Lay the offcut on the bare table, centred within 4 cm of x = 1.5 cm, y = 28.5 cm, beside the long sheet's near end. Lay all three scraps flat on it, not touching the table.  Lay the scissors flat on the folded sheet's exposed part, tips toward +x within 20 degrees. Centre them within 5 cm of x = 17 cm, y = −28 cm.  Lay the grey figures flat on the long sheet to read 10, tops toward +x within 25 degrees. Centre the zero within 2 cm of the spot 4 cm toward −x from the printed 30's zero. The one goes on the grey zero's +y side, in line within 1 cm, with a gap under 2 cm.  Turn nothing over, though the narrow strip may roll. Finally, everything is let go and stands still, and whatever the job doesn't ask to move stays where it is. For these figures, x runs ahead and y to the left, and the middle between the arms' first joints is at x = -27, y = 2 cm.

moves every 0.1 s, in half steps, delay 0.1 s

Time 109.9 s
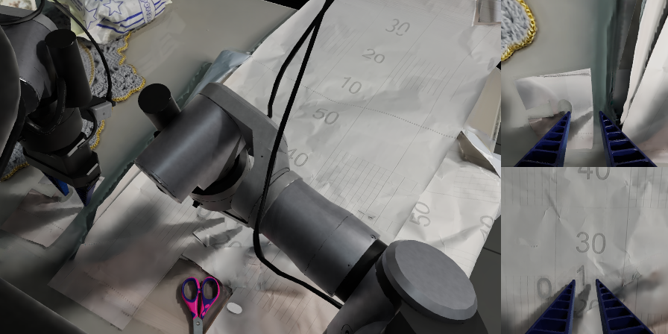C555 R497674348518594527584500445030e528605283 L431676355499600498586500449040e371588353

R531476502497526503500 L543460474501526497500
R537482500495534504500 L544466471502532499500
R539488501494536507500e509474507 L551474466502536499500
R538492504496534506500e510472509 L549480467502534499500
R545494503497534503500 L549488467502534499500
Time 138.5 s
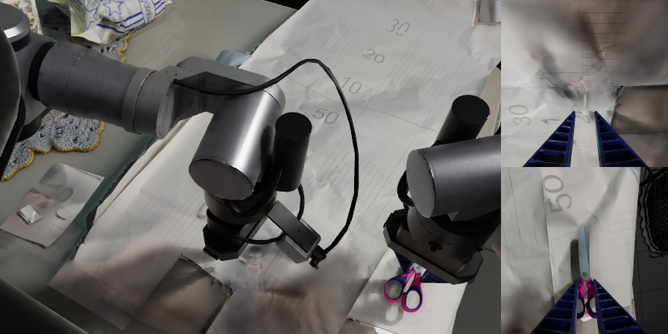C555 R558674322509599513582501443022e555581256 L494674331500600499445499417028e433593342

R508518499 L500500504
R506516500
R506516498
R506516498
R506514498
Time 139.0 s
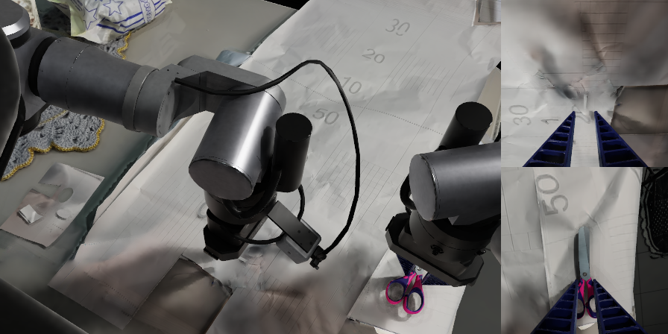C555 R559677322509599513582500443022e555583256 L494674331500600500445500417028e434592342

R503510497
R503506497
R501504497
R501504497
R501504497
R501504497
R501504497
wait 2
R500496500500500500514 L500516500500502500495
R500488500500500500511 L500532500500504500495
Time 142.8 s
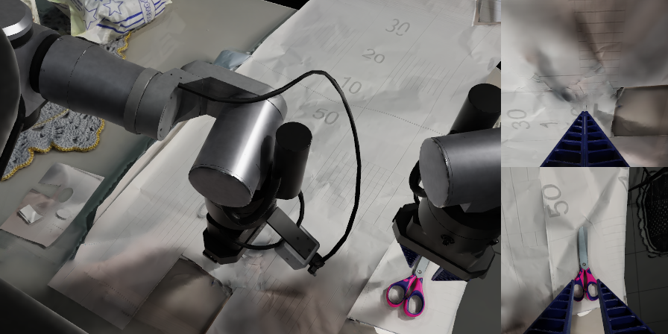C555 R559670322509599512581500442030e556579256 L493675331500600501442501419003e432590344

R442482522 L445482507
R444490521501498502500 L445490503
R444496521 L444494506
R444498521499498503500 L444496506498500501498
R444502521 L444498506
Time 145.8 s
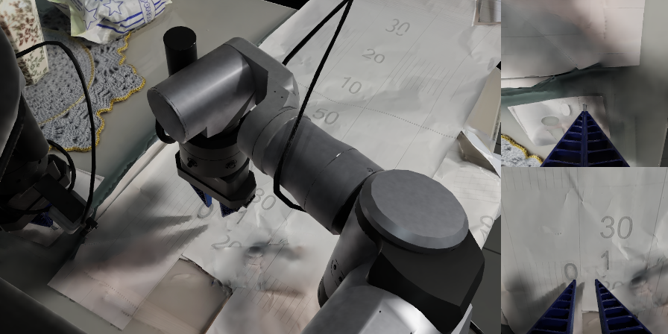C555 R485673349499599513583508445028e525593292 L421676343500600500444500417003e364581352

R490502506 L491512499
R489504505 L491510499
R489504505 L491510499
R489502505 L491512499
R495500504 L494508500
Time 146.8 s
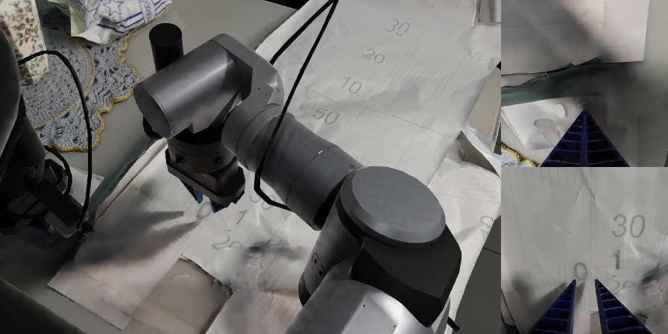C555 R482674351500599513583508445028e522595293 L419679343499600500444500417003e363582351

R500520500501502502495 L499494498500500500520
R499534503501504502495 L499488498501500502520
R502528499498502501492 L501490502501500502515
R500516500499502503492 L503494501
R501512502501504502492 L502496499
R500510500500504500492 L503494501
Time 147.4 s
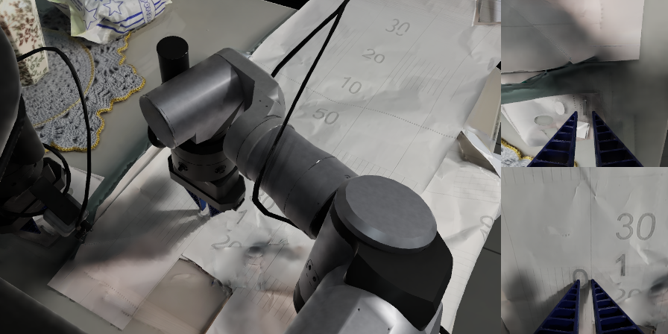C555 R482679351498599513582509443015e521597293 L418677343499600500444499417022e363581351

R500508500500502500493 L503494501
R499508498500500500494 L501494502
R499508498500500500495 L500494500
R498504496500500500495 L500494500
R498502496 L501494502
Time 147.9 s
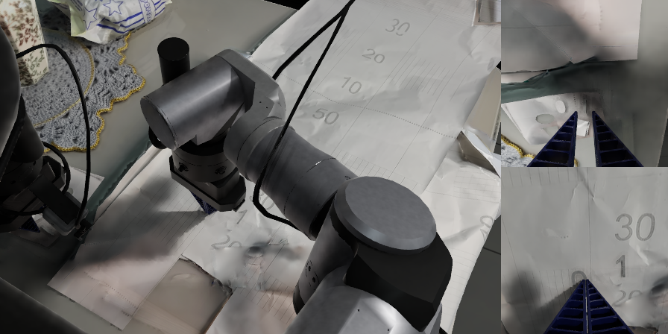C555 R482679351499599514581509442003e521597292 L419676342499600500444499417022e363580351

R498502496 L501494502
R500504496 L501494502
R500502496500500500506 L500494500
R501500497 L500494500
R501482497 L501480502
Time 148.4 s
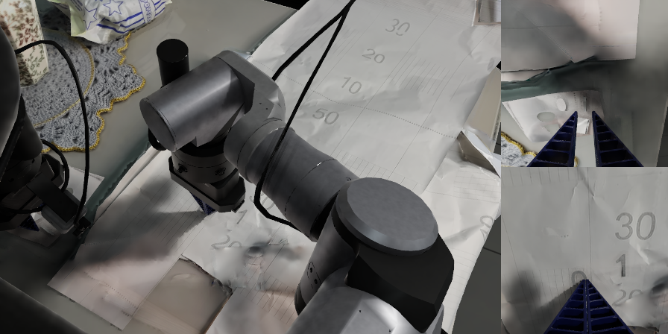C555 R482679351499599514581509442003e521597292 L419675342499600500444499417022e363579351

R501466497 L501466502
R500470506 L502476504
R500486506 L501492502
R502494504
R502496504
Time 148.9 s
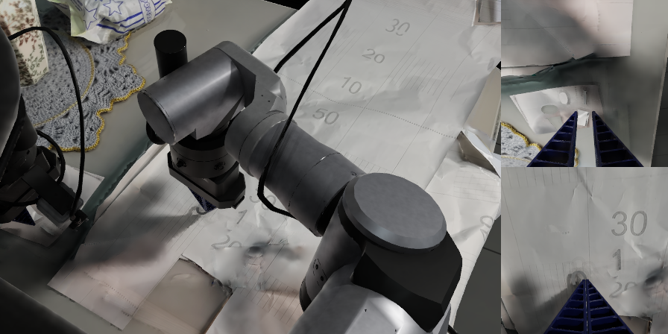C555 R482675350499599513581509442003e522595292 L419671343499600500444499417022e362577351

R500496504
R500494504
R501496502
R500498500
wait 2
R524488495497496499490
R545478488494490496497
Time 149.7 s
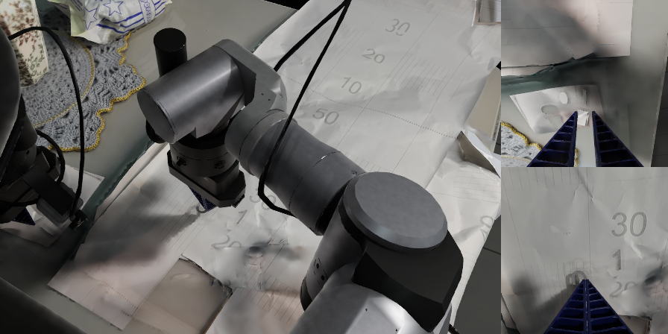C555 R483675350499599513582509443003e523595292 L418671343499600500444499417022e362577351

R558480489493490494498
R555488486495490493498
R536496492497496497498
R529504491497496497498
R530512490497494497498
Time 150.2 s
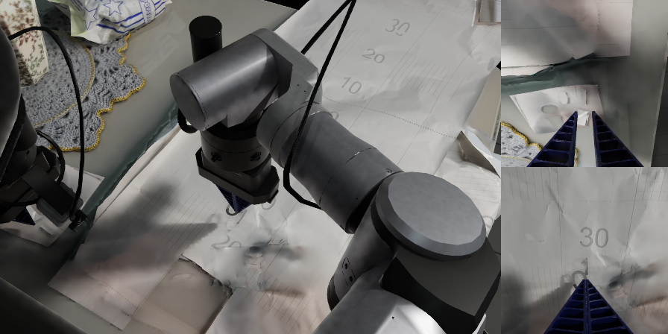C555 R495671348502600509586503449003e528592290 L419671343499600500444499417022e362577351

R537514489496494495498
R520510492
R511512495
R511518495
R511520495
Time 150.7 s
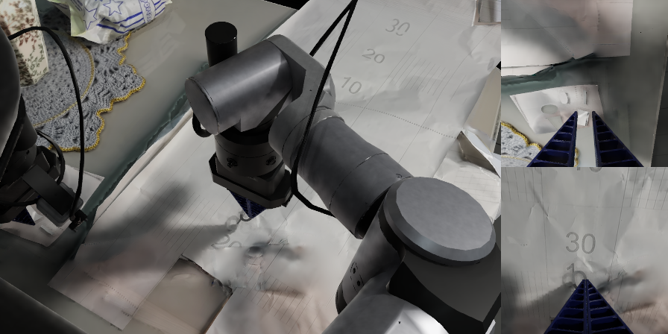C555 R500674346504600507588500452003e529592289 L419671343499600500444499417022e362577351

R511516495
R509514496
R507514497
R507514497
R507514497
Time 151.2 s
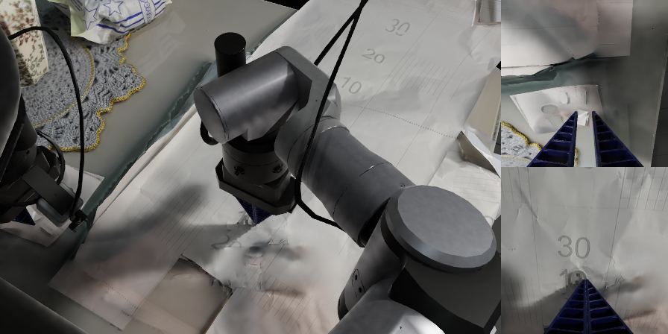C555 R502677346504600507588500452003e529594288 L419671343499600500444499417022e362577351

R505510496e500514494
R503506497e500512496
R497502499
hold
hold
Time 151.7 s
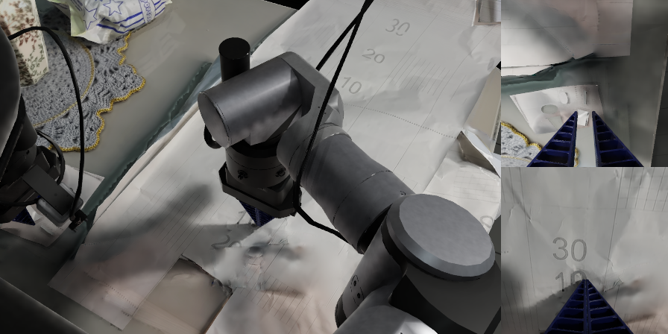C555 R503678345504600507588500452003e530595288 L419671343499600500444499417022e362576351

hold
R499494498500500500518 L500486500
R499488498500500500518 L500472500
R500464500500500500513 L503470501
R501450502 L503476501
R500448506 L500480500
R501470502 L500488500
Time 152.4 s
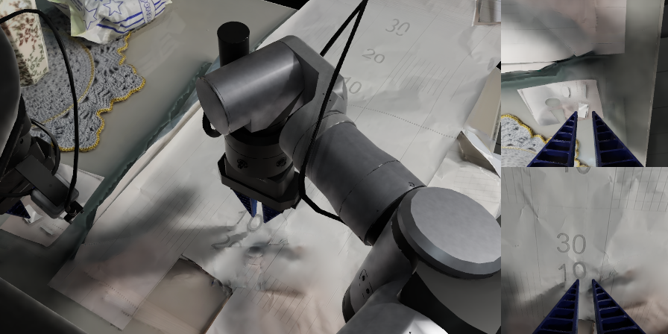C555 R503670345504600507587500452019e531592288 L418665343499600500444499417022e361573351

R501476502 L500492500
R500476500 L500490500
R502472504 L500490500
R501478502 L502492499
R501482502 L502494499
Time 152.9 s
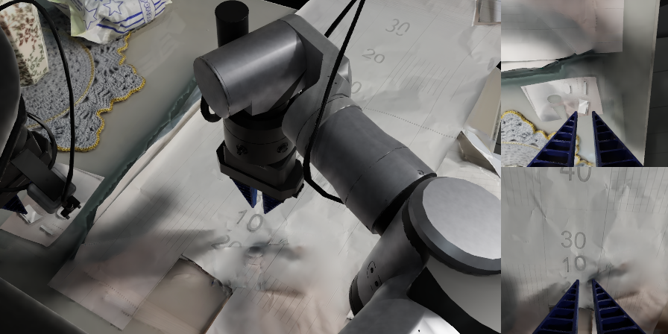C555 R503665345504600507588500452019e532589288 L419662343499600500444499417022e361572350

R500486500 L500494500
R501486502 L500494500
R501486502 L500496500
R501484502 L500496500
R503488501
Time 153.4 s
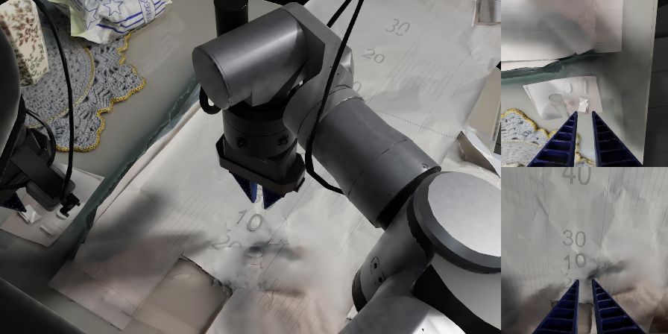C555 R503662345504600507588500452019e532588288 L419661343499600500444499417022e361571350

R501494502e504484500
Re504486500
hold
hold
hold
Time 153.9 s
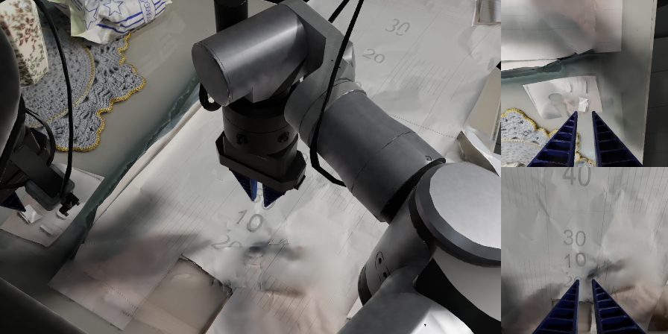C555 R503661345504600507588500452019e533586289 L419661343499600500444499417022e361571350

hold
hold
hold
hold
hold
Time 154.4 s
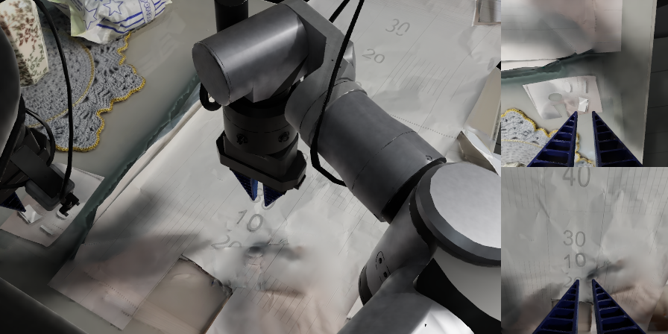C555 R503661345504600507587500452019e533586289 L419661343499600500444499417022e361571350

hold
hold
hold
hold
hold
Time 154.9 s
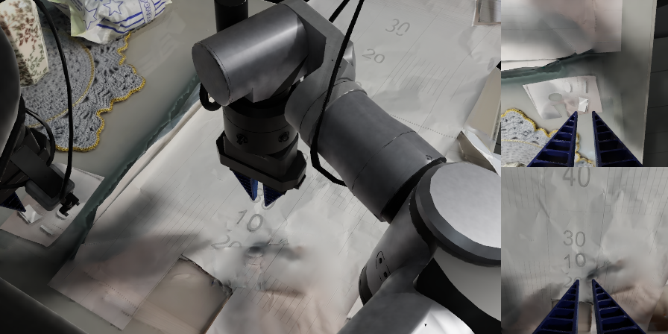C555 R503661345504600507588500452019e533586289 L419661343499600500444499417022e361571350

done
